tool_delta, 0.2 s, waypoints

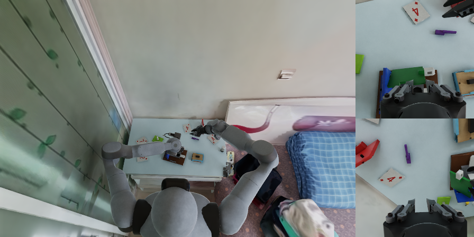R 81 1253 725, -58 75 31, -46 0 -89, 25. L -10 1312 615, 13 93 35, 96 -2 -29, 27. Camera 1396, -1 83 56, 100 2 0

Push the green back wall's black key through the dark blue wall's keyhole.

R506489501505503508505 L501500499500500500515
